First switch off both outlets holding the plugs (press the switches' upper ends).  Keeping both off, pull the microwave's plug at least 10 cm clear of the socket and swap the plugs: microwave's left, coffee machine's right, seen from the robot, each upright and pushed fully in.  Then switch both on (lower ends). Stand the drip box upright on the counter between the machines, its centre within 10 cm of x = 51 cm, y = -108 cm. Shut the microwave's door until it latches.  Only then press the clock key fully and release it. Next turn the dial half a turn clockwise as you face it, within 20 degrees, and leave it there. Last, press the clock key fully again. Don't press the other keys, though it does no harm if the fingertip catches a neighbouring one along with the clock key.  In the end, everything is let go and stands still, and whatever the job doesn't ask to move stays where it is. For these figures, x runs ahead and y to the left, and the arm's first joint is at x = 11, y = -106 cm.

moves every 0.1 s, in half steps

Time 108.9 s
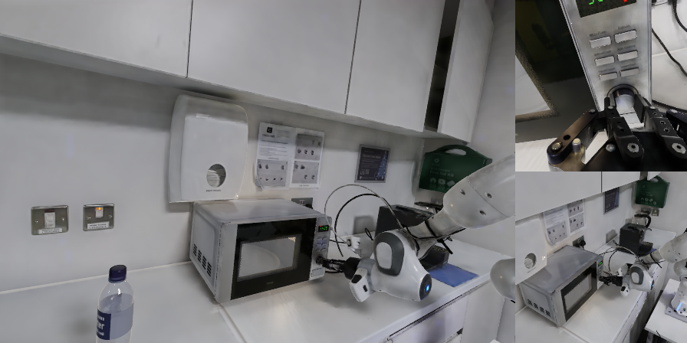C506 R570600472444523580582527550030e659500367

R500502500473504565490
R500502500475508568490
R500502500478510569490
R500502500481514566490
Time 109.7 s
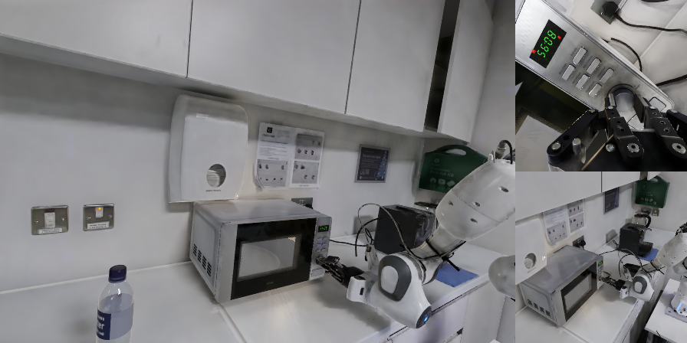C506 R570600472447501585548583529030e655500373

R500502500482532561490
R500502500480534559490
R499502498479536557490
R497502500476536557490
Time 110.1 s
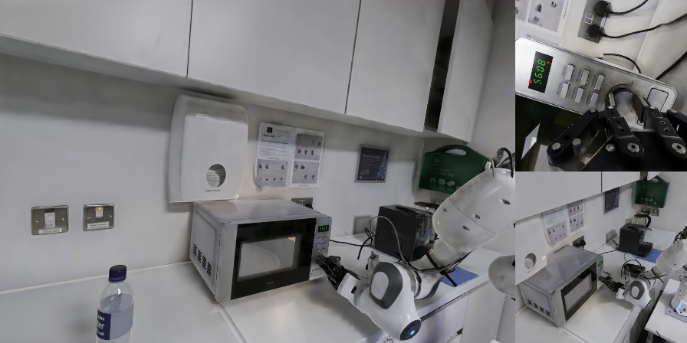C506 R570600472461496592523596514030e650504370

R497502500474538557490
R497502500471538554490
R497502500468538553490
R497502500463532553490
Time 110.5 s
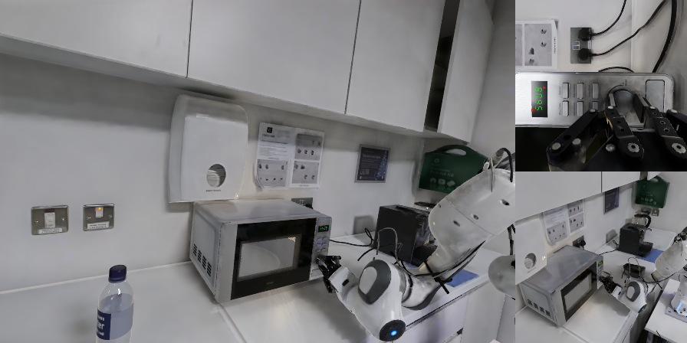C506 R570600472478499598496600500030e648505370

R497502500460528555490
R497502500455520556490
R497500500451514557490
R497500500448510560490
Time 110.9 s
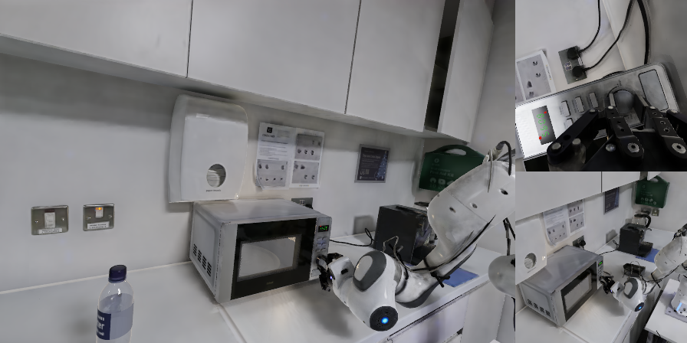C506 R570600472484508598472595488030e650503373

R497500500446508561490
R497500500446504561490
R497500500448500560490
R497500500449498561490
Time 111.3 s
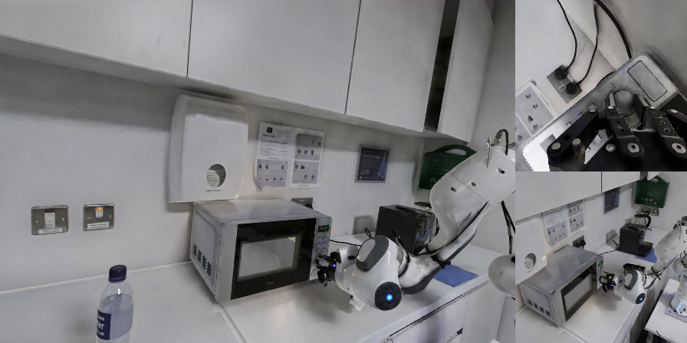C506 R570600472483523596443577472030e657497381

R497500500451496560490
R497498500451496560490
R498498501452494559490
R498498501452494559490
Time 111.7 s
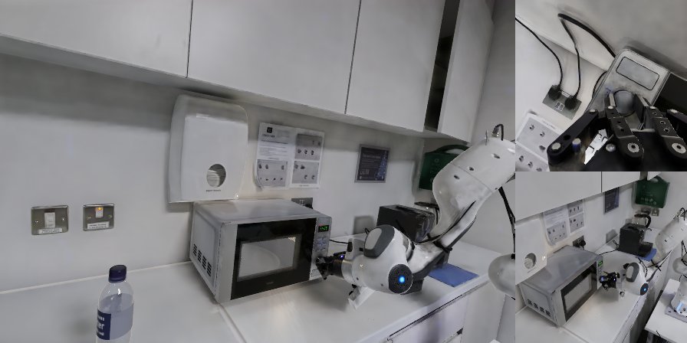C506 R570600472471534589421544458030e667492393

R498498501452494559490
R498498501456494553490
R498498501461494547490
R498498501467494536490
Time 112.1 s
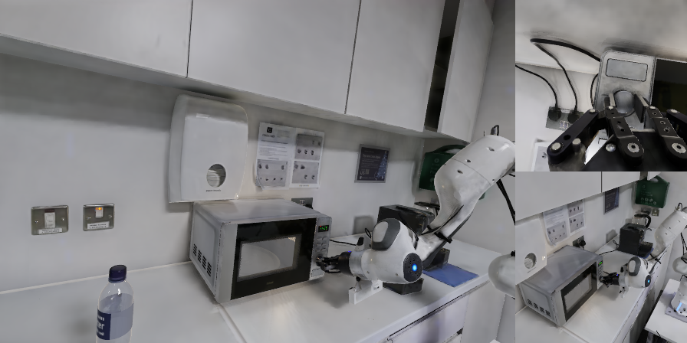C506 R570600471459540582414512451030e675490403

R498498501474494526490
R500498503483496514490
R500498503489496506490
R500498503493496501490
